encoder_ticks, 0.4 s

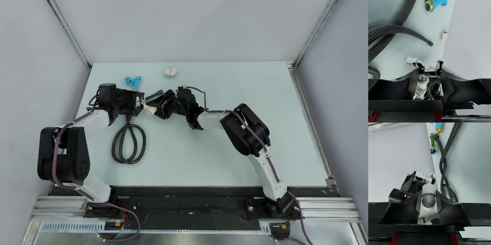R joints 41 134 85 35 -22 92, 405 178 107, 43 87 -22, -21 -14 -97, 38. L joints -1 94 53 1 14 -84, 435 227 111, 74 -26 -62, 62 -9 78, 57. Camera -124 11 853, 51 2 -86, 1 -100 -2
2514,3577,3019,2448,1803,3100,38,2042,3123,2651,2062,2211,1088,57

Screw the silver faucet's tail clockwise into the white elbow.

2514,3577,3019,2454,1809,3103,0,2052,3144,2441,2527,2252,987,17
